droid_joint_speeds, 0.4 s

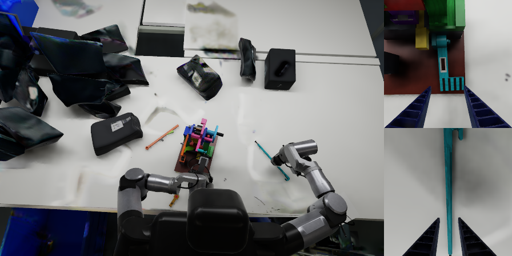R joints -42 -71 43 -79 102 -69 -115, 402 -412 37, 5 -2 -100, -63 77 -5, 32. L joints -54 26 -69 -121 23 99 10, 306 -14 55, 46 -11 -88, -23 -97 0, 56. Camera 55 48 1298, 38 0 -93, 4 -100 2

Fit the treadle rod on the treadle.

[0.01, 0.06, 0.02, 0.08, 0.03, 0.04, -0.03, 0.69, 0.00, 0.00, 0.00, 0.00, 0.00, 0.00, 0.00, 0.45]
